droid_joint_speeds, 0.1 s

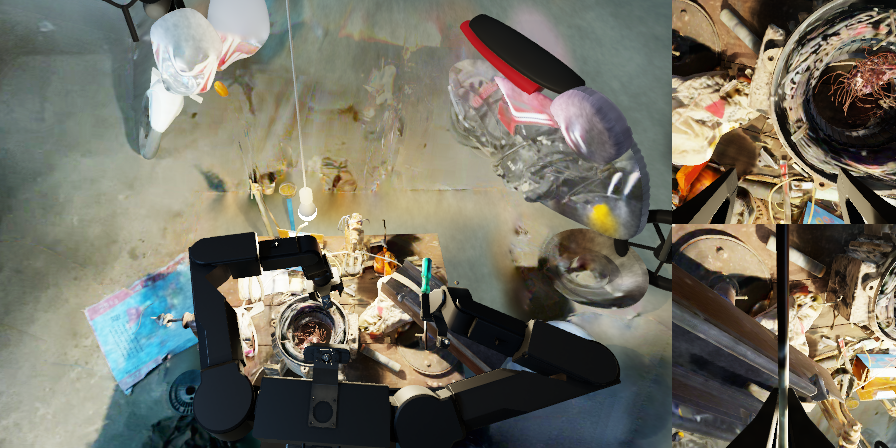R joints -110 70 106 -138 56 62 -58, 288 -266 394, 10 17 -98, -4 98 17, 5. L joints 86 -21 -92 96 11 -75 0, 359 17 306, -20 -27 -94, -31 93 -20, 61. Camera -107 -27 1446, 54 3 -84, 7 -100 1

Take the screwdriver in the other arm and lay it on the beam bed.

[0.20, 0.22, -0.36, 0.05, -0.63, 0.36, 0.62, 1.00, 0.13, -0.01, -0.36, 0.30, -0.44, 0.34, 0.56, 0.38]
